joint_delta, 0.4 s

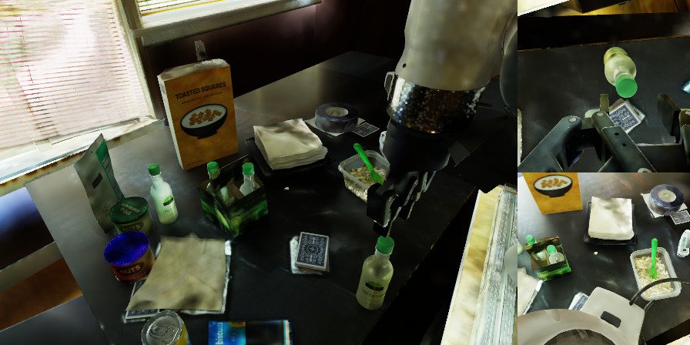R joints 1 -38 40 -176 36 138 21, 243 134 211, 0 0 -100, 27 96 0, 49. Camera 203 501 549, 49 -63 -60, -81 -58 -5

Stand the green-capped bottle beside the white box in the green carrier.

R390604663501626611427499
